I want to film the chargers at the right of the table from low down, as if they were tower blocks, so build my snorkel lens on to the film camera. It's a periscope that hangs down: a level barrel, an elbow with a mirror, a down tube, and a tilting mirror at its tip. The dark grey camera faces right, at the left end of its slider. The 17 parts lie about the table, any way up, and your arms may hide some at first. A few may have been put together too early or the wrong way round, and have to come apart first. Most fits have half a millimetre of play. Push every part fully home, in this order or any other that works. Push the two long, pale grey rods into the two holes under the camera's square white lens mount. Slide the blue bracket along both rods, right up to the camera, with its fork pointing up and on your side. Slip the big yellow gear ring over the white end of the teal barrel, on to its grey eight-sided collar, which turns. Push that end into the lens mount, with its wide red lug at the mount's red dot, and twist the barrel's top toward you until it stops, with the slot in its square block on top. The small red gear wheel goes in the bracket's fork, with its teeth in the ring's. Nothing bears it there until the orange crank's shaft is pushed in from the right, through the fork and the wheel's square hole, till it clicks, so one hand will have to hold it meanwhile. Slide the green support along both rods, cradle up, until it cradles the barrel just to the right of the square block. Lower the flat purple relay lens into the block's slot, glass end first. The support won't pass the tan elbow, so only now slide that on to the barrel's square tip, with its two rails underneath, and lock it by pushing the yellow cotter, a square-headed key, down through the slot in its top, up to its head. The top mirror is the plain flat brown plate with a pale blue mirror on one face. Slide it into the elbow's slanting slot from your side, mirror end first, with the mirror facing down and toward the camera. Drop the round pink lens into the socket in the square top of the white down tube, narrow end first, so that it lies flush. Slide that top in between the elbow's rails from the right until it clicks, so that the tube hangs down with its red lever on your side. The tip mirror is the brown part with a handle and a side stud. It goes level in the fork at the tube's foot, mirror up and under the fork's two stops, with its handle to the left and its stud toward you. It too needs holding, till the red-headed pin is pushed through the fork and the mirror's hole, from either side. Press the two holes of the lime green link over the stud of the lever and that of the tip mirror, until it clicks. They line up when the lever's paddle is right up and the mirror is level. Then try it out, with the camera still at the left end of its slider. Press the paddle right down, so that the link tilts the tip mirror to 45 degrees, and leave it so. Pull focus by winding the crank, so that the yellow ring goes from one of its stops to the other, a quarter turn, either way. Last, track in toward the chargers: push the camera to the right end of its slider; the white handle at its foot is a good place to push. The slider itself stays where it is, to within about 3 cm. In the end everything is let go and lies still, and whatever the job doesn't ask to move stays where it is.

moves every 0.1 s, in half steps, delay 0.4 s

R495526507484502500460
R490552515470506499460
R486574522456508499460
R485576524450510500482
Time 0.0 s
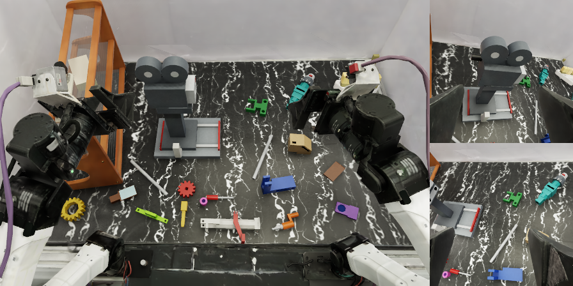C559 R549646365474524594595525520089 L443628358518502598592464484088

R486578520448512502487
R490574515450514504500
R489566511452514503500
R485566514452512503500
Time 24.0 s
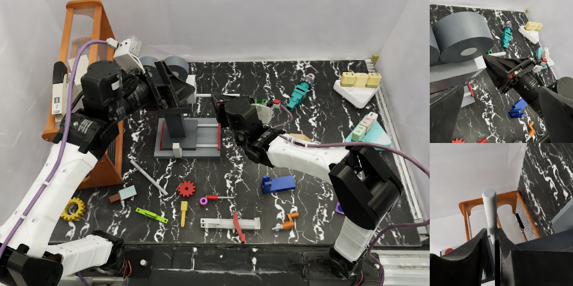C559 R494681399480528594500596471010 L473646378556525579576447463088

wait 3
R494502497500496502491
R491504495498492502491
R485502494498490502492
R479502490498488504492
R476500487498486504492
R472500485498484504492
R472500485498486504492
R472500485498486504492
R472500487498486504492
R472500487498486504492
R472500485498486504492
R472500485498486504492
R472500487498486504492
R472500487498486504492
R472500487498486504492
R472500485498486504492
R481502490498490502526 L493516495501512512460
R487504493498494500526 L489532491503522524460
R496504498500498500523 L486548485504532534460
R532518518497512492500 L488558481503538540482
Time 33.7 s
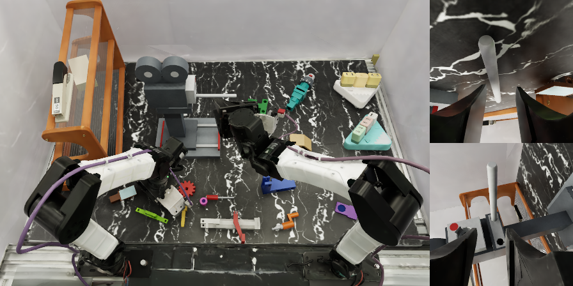C559 R496679389477529593500596470034 L441730356480596517432498427033

L505504508
L505502506
L502502504
hold
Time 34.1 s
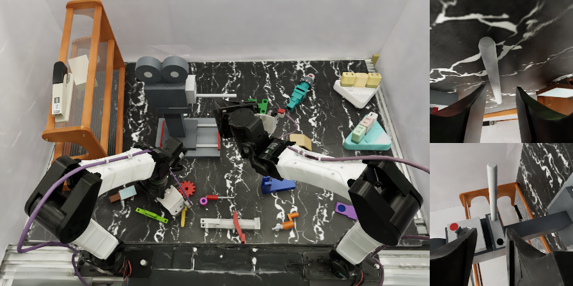C559 R496679389477529593500596470034 L441730357480596517431499427033

hold
hold
hold
L500500498500500500467
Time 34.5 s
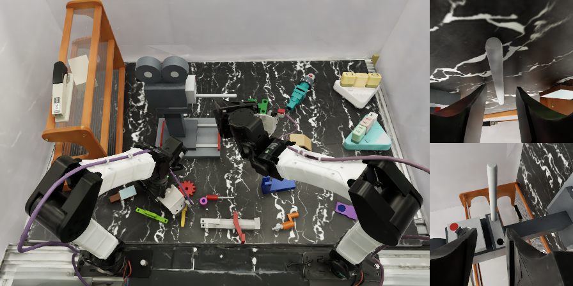C559 R496679389477529593500596470034 L442731357481597518431501427033

L500500498500500500467
L500500498500500500480
L500500500500500500492
L500500500500500500492
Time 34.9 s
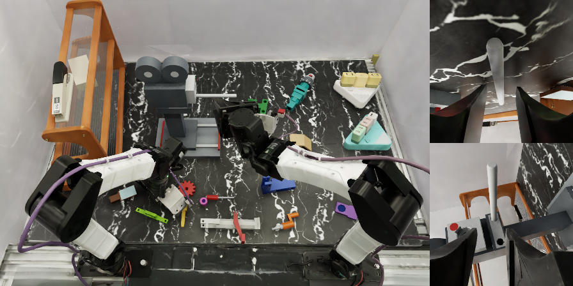C559 R496679389477529593500596470034 L442731357482597518432501427027

L500500500500500500492
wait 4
R508476515492490505500 L500486500
R515452528487480508500 L500474500
R517452528487480508500 L500472500
R519450526481472506500 L500442502
R512456515474462505500 L505412508
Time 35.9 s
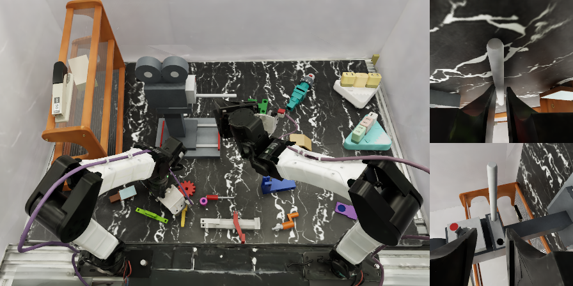C559 R496679389477529593500596470034 L442731357482597518432501427010

R512450517471452507500 L533414510513494494491
R517448524469450510500 L559434507521488492491
R512478521464448506500 L578464497523480489492
R501506512460444503500 L590474496525476487492
